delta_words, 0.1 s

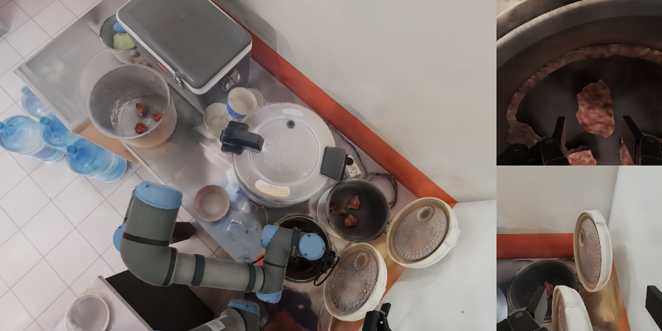R 358 656 -219, 62 53 58, 69 -2 -72, 87. L 231 1095 -101, 13 99 -11, -62 0 -79, 53. Camera 1225, 0 98 22, 100 0 0

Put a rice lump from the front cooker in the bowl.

L right 5 down 31 near 7 tipaway 0 open 1
